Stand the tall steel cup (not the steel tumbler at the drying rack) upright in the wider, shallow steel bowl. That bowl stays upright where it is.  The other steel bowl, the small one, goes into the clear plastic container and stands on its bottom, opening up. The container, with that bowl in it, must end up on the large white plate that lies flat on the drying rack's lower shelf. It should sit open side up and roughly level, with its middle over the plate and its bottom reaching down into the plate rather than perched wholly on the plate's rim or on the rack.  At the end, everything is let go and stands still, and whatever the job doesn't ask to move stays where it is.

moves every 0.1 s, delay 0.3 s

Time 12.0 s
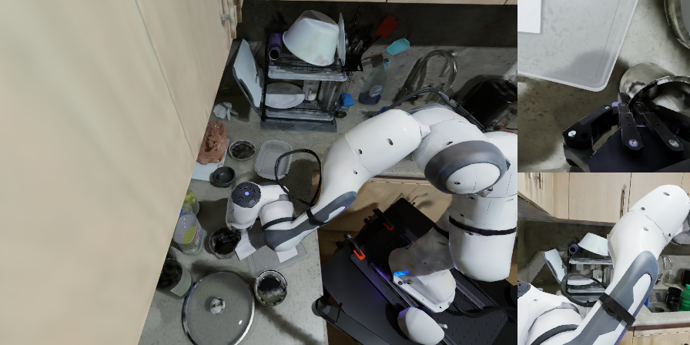C552 R478702328484598509417492445005e591578326

R504457500
R504436501
R507433519500502498495
R509439538499502498495
R510458558499503498495
R509476569498504498495
R508488573498504498495
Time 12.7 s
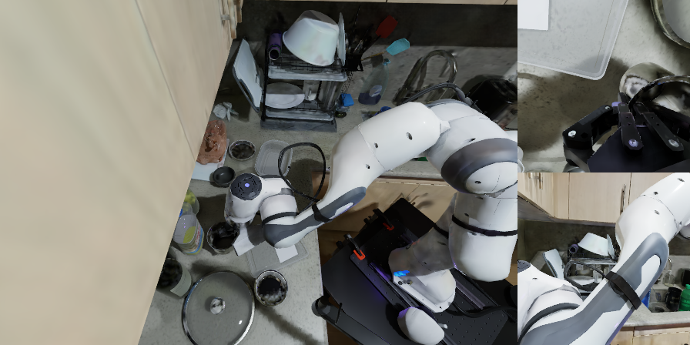C552 R478688332484598511415492448005e596574325

R506493572497504498495
R503493570497504498495
R500493569496504498495
R499493569496504499495
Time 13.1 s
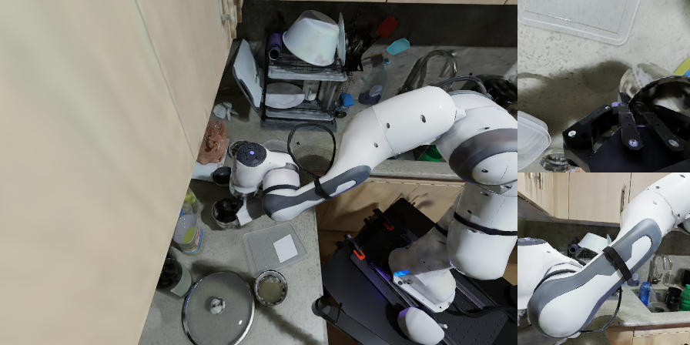C552 R482683354485598513412493454005e600572328

R497494570496503499495
R497494571496503499495
R497494571496504499495
R496494571496504499495
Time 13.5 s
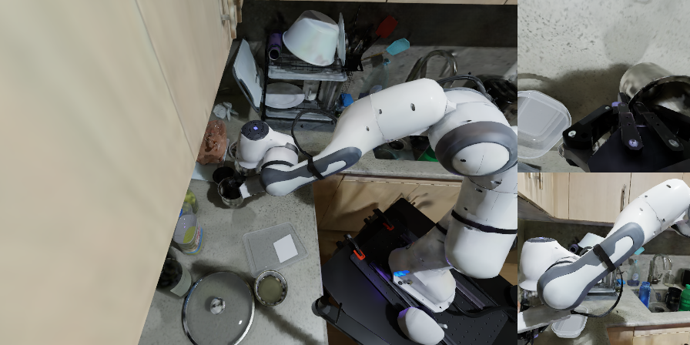C552 R485683373486598514409493459005e600574333

R496494571496504500495
R495494572496503500495
R495495573495503500495
R495495574495504500495
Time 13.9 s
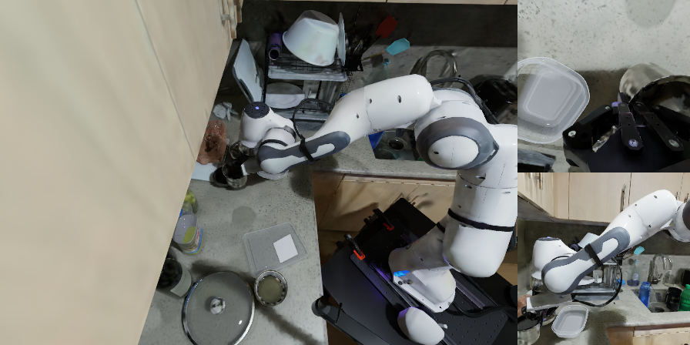C552 R487683398488598516406494466005e598580341

R495495574495504501495
R494495575496504501495
R494495575496504501495
R493499572496503501495
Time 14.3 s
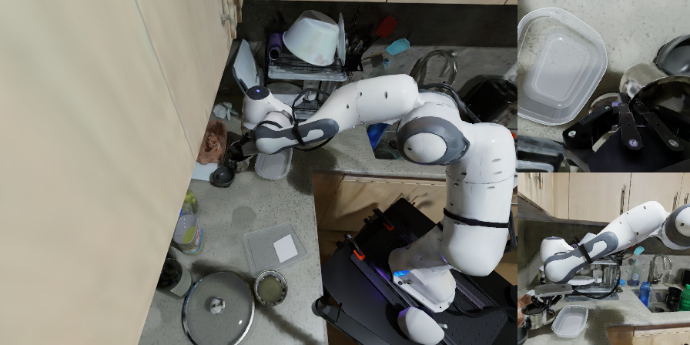C552 R489683417489598517404494472005e596586348

R492503569495503502495
R491513550495501502495
R490520532496500503495
R490516516496498503495
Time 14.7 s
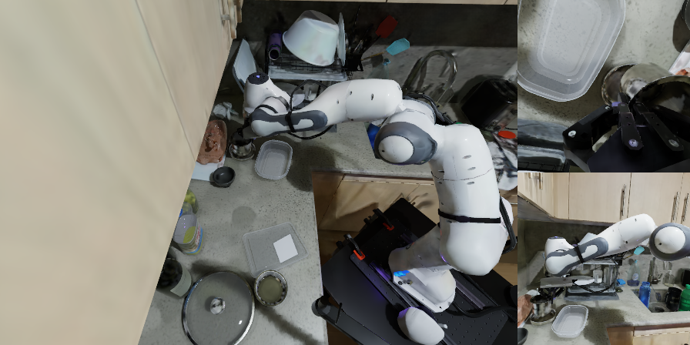C552 R491684440492598517402496479005e591599356

R491506507496498503495
R492495505497498503495
R493488504497498503495
R494488503497497503495
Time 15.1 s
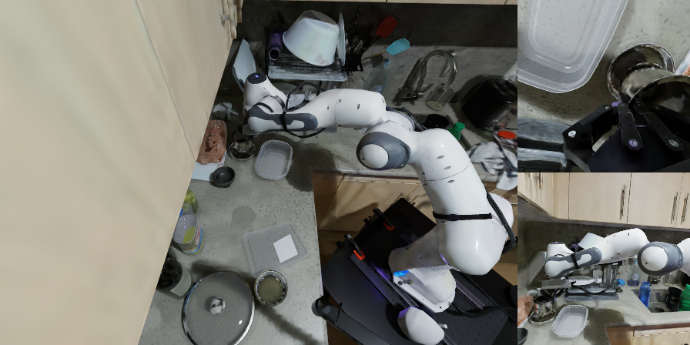C552 R491692447492598516402495481005e588609361

R495490502497497502495
R496492502497498502495
R497493503
R497494504
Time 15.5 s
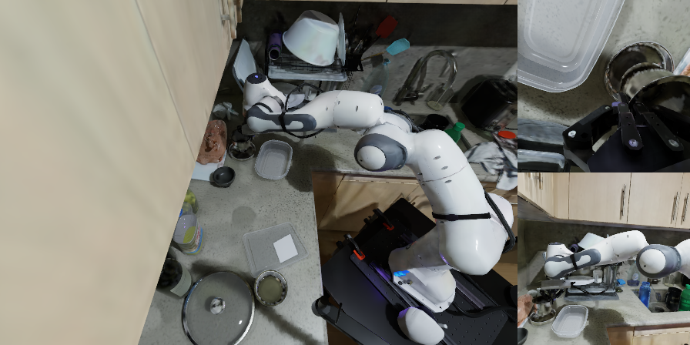C552 R490691448491598515402494480005e588611361

R498495503
R500497502
hold
hold
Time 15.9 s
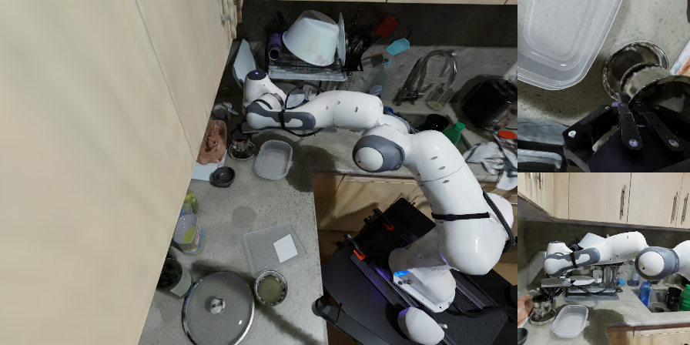C552 R489689448490599514403493479005e587612362

hold
hold
hold
hold
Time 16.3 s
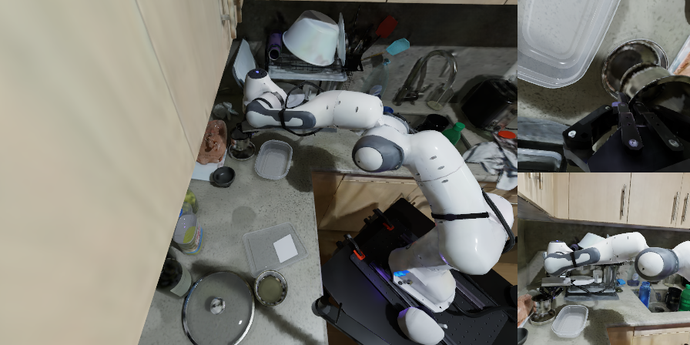C552 R489689449489598513403492479005e587613362

R502511497
R504521496
R504529496
R503532498
R502530500
R501527501
R501518502
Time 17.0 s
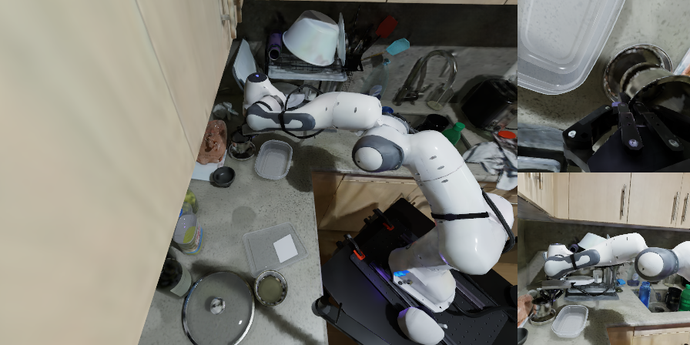C552 R489695447490599512403493478005e587614362

R501510503
R501503503502501501523
R502503503502501500523
R502503502502501500522
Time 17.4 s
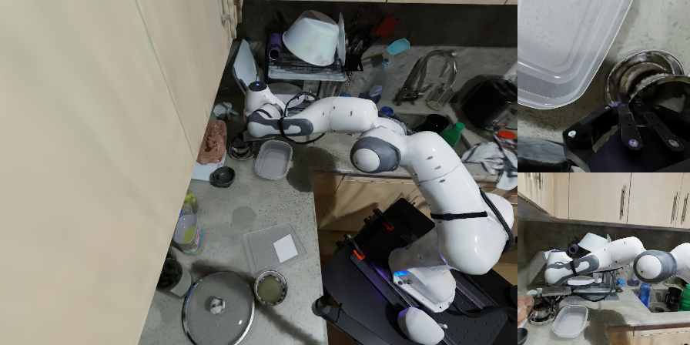C552 R489701447489599512403492478006e587616363

R502503502502501500513
R502503502
R503502501
R502500500
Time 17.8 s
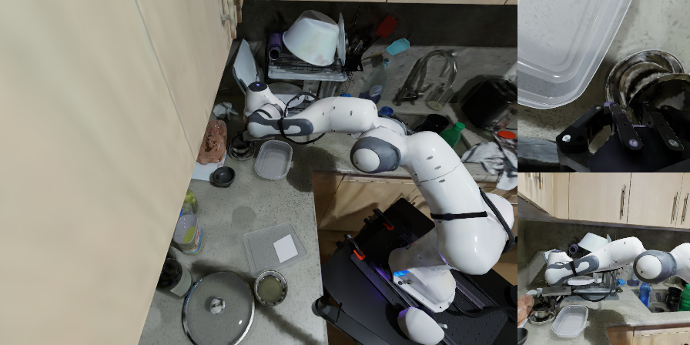C552 R489701447489599512403492478027e587616363

R502498499
R501497499
R501496499
R501497499
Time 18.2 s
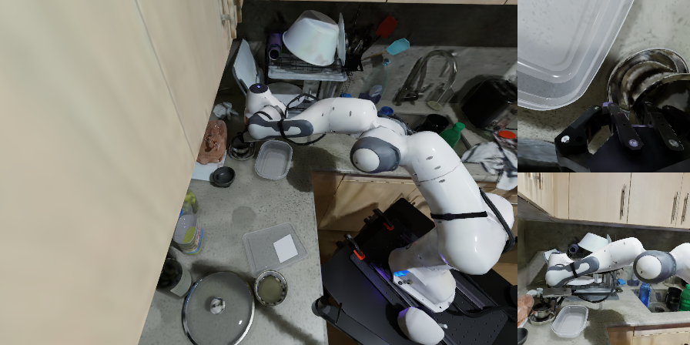C552 R489703448489599513403492478028e587615363

R501498499
R501486499
R501474499
R502454495
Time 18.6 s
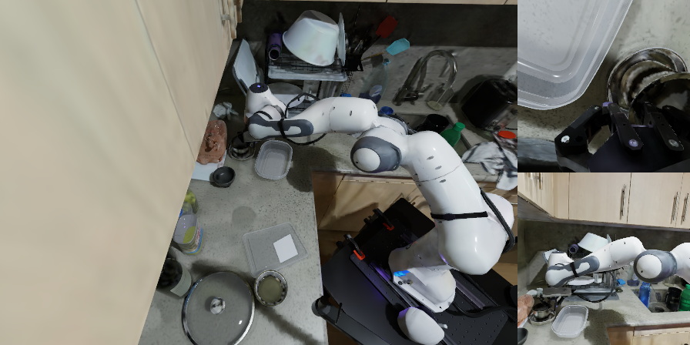C552 R489702448489598513403492479028e588614363

R505439489
R509450465498496498512
R514467443497492498512
R518489423495490497509
